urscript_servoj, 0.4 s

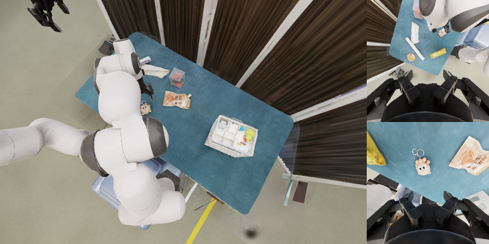R joints 39 29 9 -96 -3 94 -42, 367 136 166, -36 -36 -86, 71 -70 0, 85. L joints 12 -20 10 -107 4 87 42, 394 441 517, 0 0 -100, -90 -43 0, 85. Camera 220 -248 976, 20 14 -97, 56 -83 0
servoj([0.6758, 0.5076, 0.1634, -1.6730, -0.0572, 1.6396, -0.7246]) # right
rq_move(0) # right
servoj([0.2121, -0.3563, 0.1825, -1.8598, 0.0670, 1.5111, 0.7295]) # left
rq_move(0) # left

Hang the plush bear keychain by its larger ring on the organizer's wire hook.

servoj([0.7889, 0.8086, 0.1964, -1.3437, -0.2294, 1.5238, -0.8692]) # right
